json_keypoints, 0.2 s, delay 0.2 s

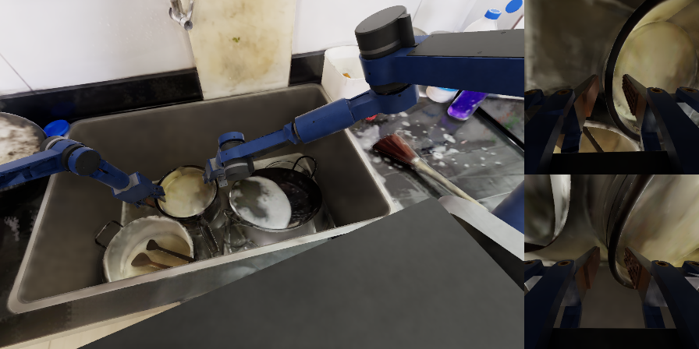R 554 -53 -232, 36 17 -92, -3 98 17, 32. L 544 154 -229, 19 -17 -97, 5 -98 18, 32. Base. Head -21 55. Camera 17 -23 513, 54 -21 -81, -38 -92 -1
{"right": {"points": [510.6, -74.1, -122.3, 555.1, -79.0, -236.7, 553.3, -27.4, -227.6]}, "left": {"points": [520.9, 174.7, -112.8, 545.0, 128.9, -224.1, 542.2, 179.9, -233.6]}, "base": [0.0, 0.0, 0.000], "head": [-0.366, 0.961]}

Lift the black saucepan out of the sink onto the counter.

{"right": {"points": [510.5, -73.5, -122.4, 554.6, -62.2, -233.8, 553.6, -42.5, -230.4]}, "left": {"points": [523.1, 175.8, -112.5, 546.5, 145.8, -226.7, 545.6, 165.5, -230.3]}, "base": [0.0, -0.1, 0.000]}
